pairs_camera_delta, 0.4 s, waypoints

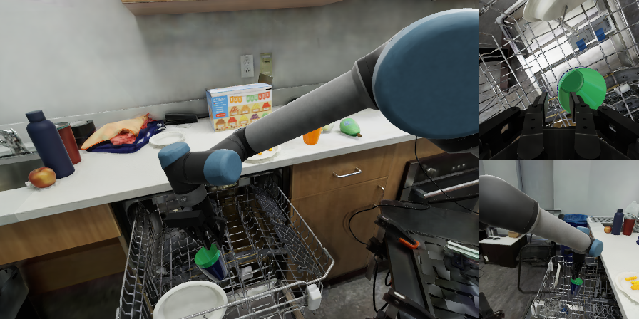R -77 237 665, 27 88 39, -94 15 31, 28. Camera 366, -7 -89 -45

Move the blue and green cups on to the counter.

position x=+15 y=+43 z=+16 rotation rx=+0.1 ry=+1.1 rz=+0.5 grip=+1
